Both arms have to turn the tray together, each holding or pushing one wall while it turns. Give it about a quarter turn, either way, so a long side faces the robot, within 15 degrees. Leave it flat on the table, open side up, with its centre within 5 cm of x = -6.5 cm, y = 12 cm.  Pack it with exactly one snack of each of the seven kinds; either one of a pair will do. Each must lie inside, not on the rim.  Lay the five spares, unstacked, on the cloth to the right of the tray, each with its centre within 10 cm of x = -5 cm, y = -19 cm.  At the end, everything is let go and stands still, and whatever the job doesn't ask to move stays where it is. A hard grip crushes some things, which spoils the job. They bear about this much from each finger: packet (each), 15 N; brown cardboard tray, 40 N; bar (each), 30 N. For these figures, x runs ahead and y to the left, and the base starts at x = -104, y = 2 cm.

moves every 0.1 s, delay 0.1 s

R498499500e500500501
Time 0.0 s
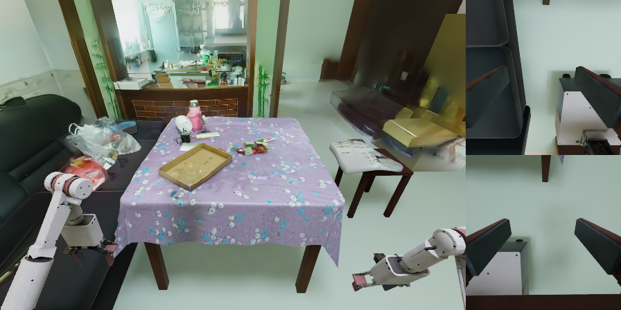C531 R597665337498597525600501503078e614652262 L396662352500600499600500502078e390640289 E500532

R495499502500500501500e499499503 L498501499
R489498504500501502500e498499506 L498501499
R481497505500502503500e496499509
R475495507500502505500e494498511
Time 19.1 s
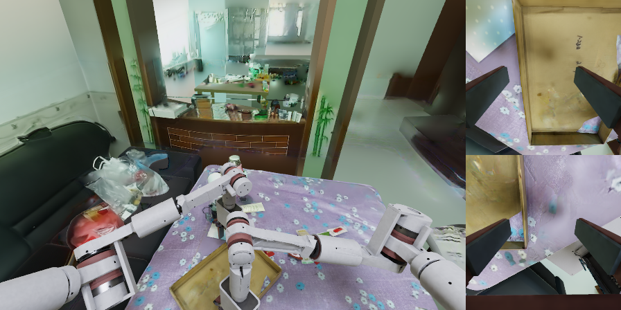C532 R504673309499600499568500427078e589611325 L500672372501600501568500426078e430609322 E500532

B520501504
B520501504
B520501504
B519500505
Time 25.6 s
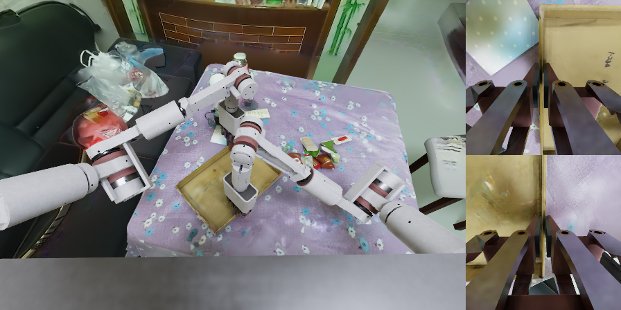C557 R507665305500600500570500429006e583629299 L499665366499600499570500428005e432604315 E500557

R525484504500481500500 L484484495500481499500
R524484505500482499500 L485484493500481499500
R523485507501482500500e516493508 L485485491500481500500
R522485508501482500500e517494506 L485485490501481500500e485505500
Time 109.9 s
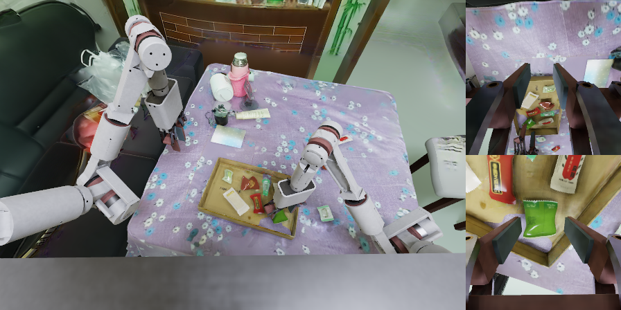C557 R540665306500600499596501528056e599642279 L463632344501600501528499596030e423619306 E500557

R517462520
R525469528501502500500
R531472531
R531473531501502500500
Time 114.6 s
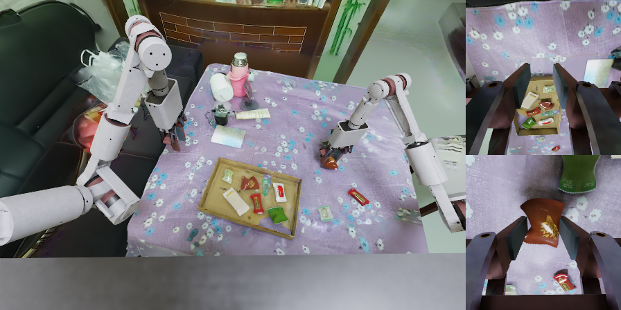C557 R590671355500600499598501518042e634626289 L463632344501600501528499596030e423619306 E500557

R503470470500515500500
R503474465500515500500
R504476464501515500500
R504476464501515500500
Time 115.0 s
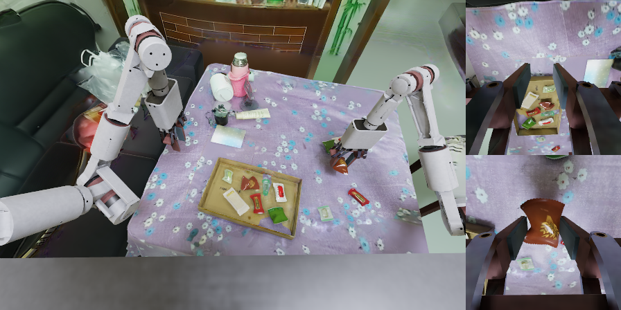C557 R591658342500600499600500495042e635627287 L463632344501600501528499596030e423619306 E500557

R502486479500508500500
R500497495
hold
hold
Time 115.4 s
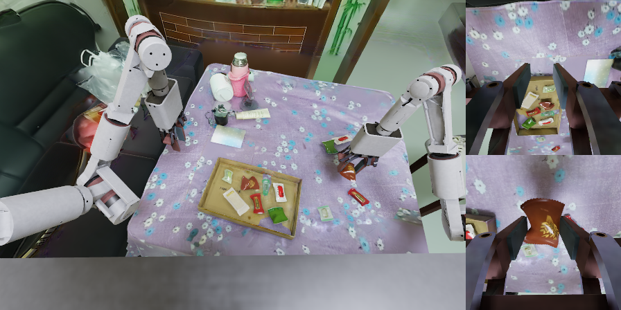C557 R592653335500600500599500485042e636629283 L463632344501600501528499596030e423619306 E500557

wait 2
R501508493500502500500e505504489
R506529472501505500500e518511462
R510548446501507499500e532515431
R510553426499508499500e538510416
R507543423498506500500e535501421
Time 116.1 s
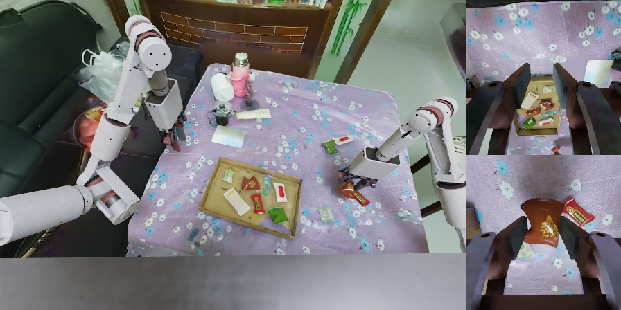C557 R594669317499600501597501475042e644632264 L463632344501600501528499596030e423619306 E500557

R504526443498503500500e524496445
R502510475e510497477
R500502495
hold
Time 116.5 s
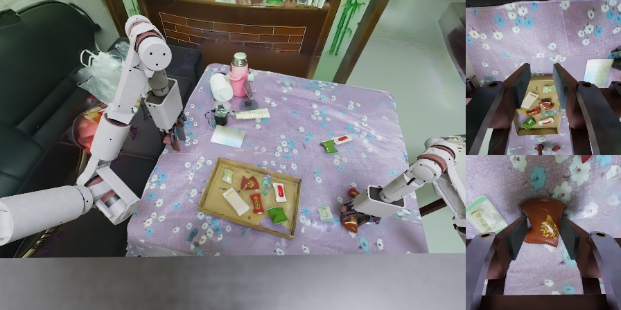C557 R595676302499600499596500473042e652632247 L463632344501600501529499596030e423619306 E500557

hold
hold
R500499500500500500514
R500498500500500500509
R500486501500500500506
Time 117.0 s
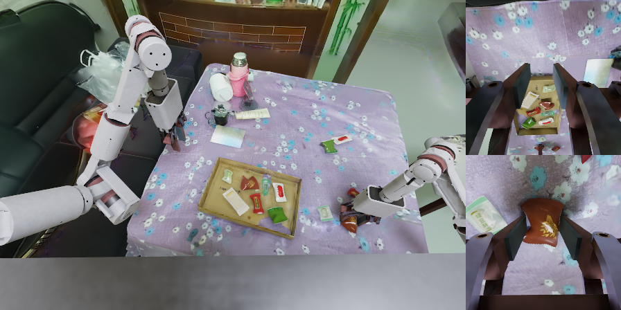C557 R595676302499600499596500472051e652632249 L463632344501600501528499596030e423619306 E500557

R500474501
R502469514501508500500
R505469525501516500500
R505472533501518501500
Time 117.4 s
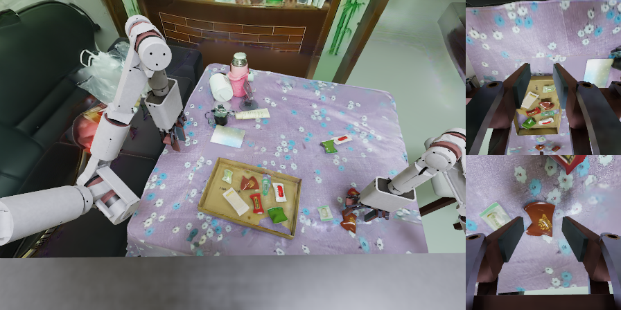C557 R597664306500600499592500461051e649632257 L463632344501600501528499596030e423619306 E500557

R506475536501518501500
R507476536501518500500
R507476536501518500500
R503485522500510501500
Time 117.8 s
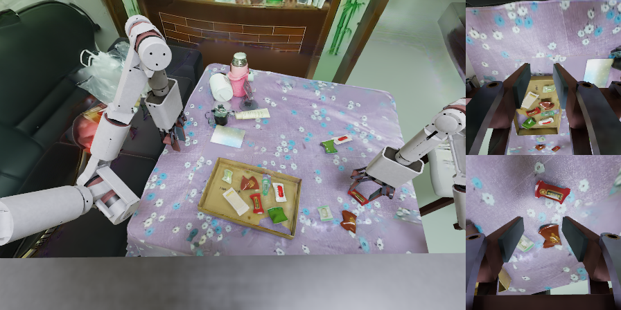C557 R600656319500600500580500440051e644631269 L463632344501600501528499596030e423619306 E500557

R500495507
hold
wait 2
R499500504500501500500e499499502
R499501514500503501500e498498507
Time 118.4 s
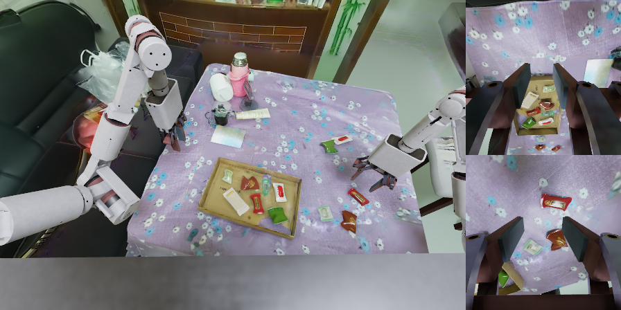C557 R601653323499600500576500435051e642630275 L463632344501600501528499596030e423619306 E500557

R500503527500506502500e496496513
R501504541500510502500e494493519
R503505551500512502500e492491525
R505506557500513502500e491488528
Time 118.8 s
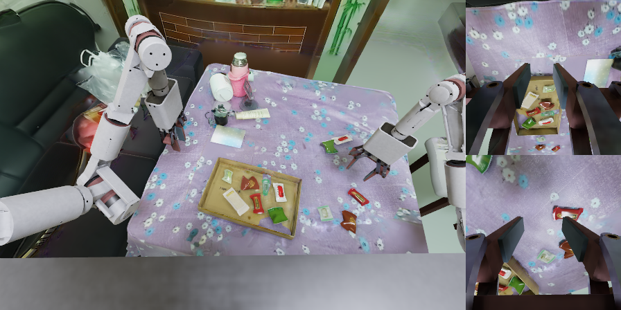C557 R601655339496600500567503426051e640627281 L463632344501600501528499596030e423619306 E500557

R508508560499514502500e490486530
R511509559499515501500e490484530
R514509557500515500500e490482530
R516509553500514499500e490482529
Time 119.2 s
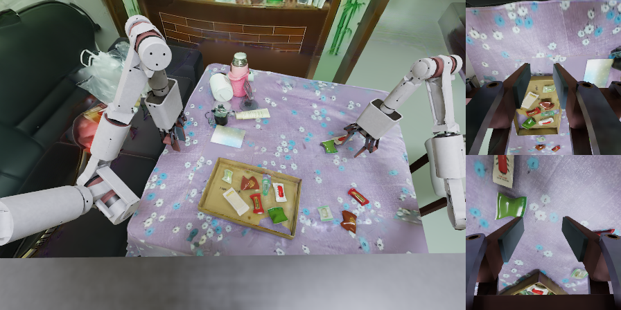C557 R605659362495600501551503414051e636622291 L463632344501600501528499596030e423619306 E500557

R517509547499513498500e490481527
R517508540499511498500e491481524
R516506532499509498500e493484520
R512504522499506498500e495488514
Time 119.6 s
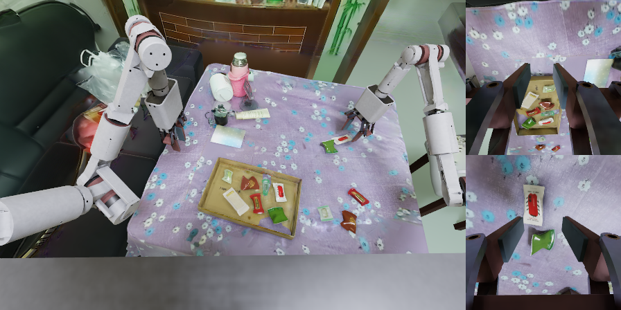C557 R612664380498600500535501406051e633616301 L463632344501600501528499596030e423619306 E500557

R506501513500504499500e497493508
R502500505e499498503
hold
hold
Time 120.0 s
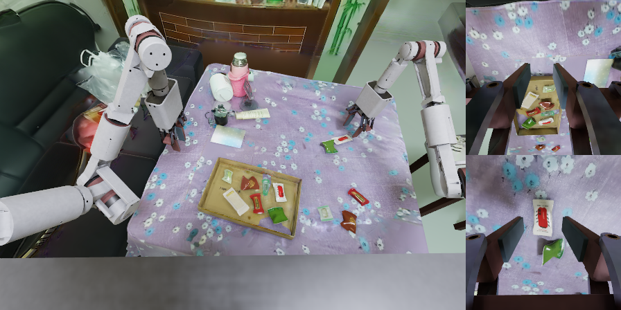C557 R614664385499600500530500405051e632613304 L463632344501600501528499596030e423619306 E500557

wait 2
R498514499e503503496
R496541497500501499500e508507489
R497547495499502499500e509508488
R500526494e505504493
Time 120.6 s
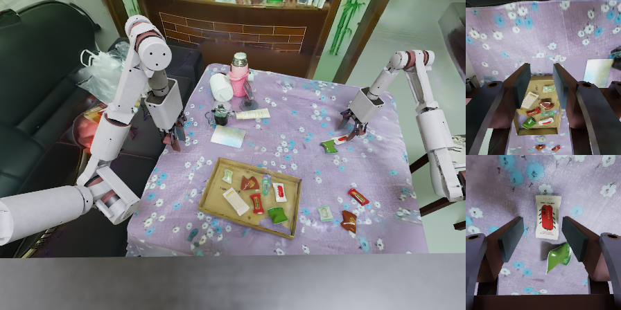C557 R612677384499600500529500404051e633614303 L463632344501600501528499596030e423619306 E500557

R501505498
hold
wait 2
R500500500500500500495
R500500500500500500495
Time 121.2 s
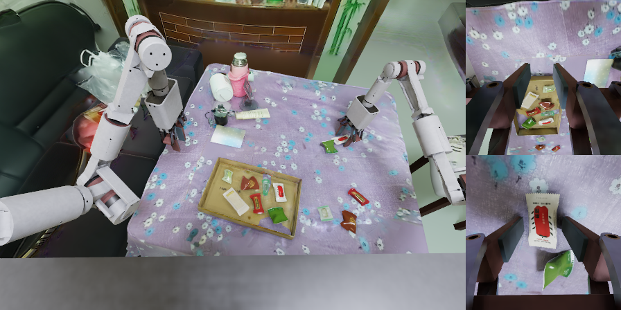C557 R612679384499600500529500404050e634615302 L463632344501600501528499596030e423619306 E500557

R500500500500500500495
R500500500500500500495
R500500500500500500495
R500500499500500500495
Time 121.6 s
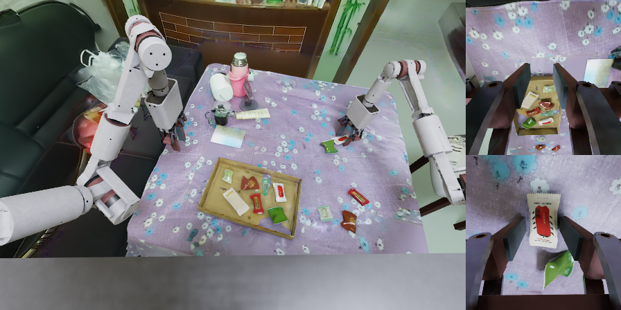C557 R612678384499600500529500404044e634615302 L463632344501600501528499596030e423619306 E500557

R500500500500500500495
R500500500500500500495
R500499500500500500495
R500500500500500500495
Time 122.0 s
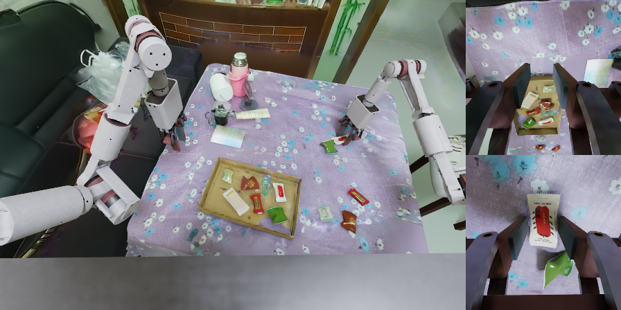C557 R612678384499600500529500404039e634615302 L463632344501600501528499596030e423619306 E500557

R500500500500500500495
R500499500500500500495
R500499500500500500495
R500500500500500500495
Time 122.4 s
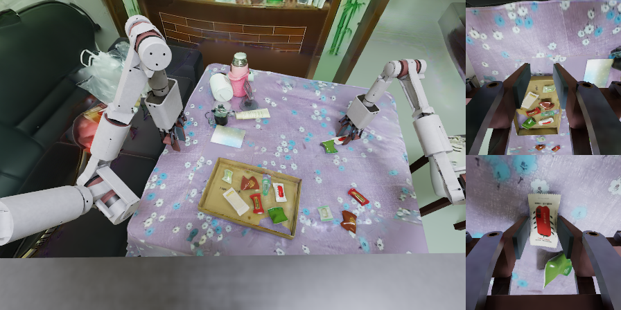C557 R612678384499600500529500404034e634615302 L463632344501600501528499596030e423619306 E500557

R500500500500500500495
R500500500500500500508
R500487500501500500506
R500475500
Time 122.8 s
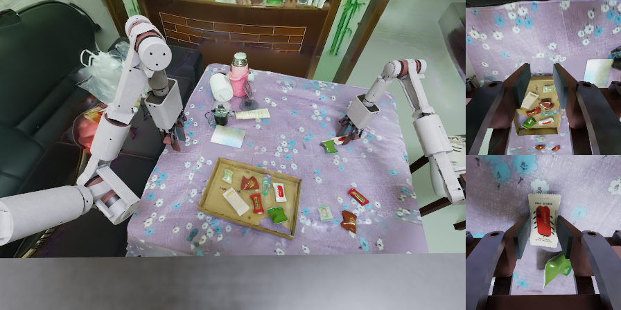C557 R612677384499600500529500404033e634615302 L463632344501600501528499596030e423619306 E500557

R495467488501492500500
R490462477500484500500
R488467468500482500500
R486471463501482500500e508508486
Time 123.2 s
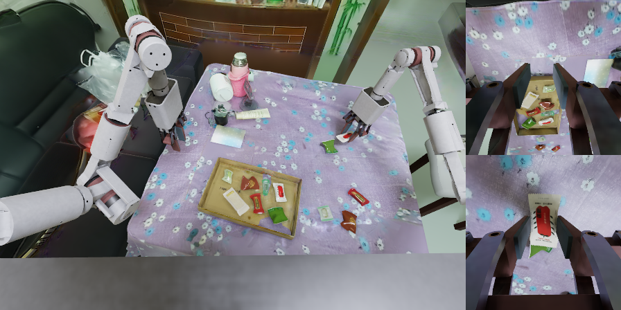C557 R609664377499600500543500410033e637613301 L463632344501600501528499596030e423619306 E500557

R486473460500482500500e506509486
R484474461500482500500
R492485478501489500500
R499496495
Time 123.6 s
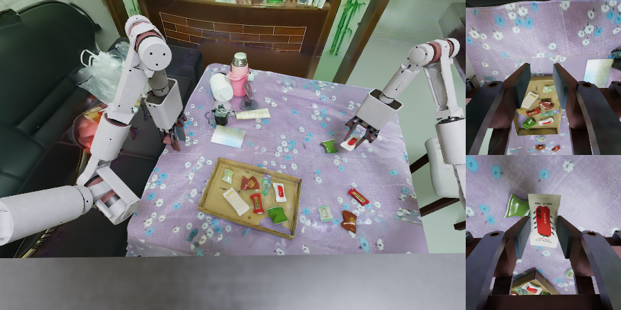C557 R603652361499600501565501424033e641615296 L463632344501600501529499596030e423619306 E500557

hold
hold
hold
R496509492500497499500e501505494
R488530470500487498500e504519475
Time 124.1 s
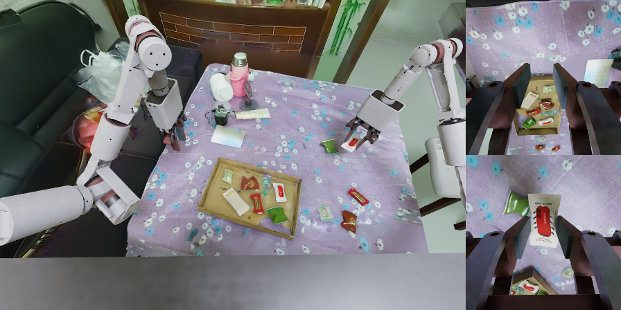C557 R603653360499600501566501425033e642617294 L463632344501600501528499596030e423619306 E500557

R478550442500477499500e508531453
R471557422499472500500e511534439
R471549420498473500500e510527442
R479531442498482501500e506516460
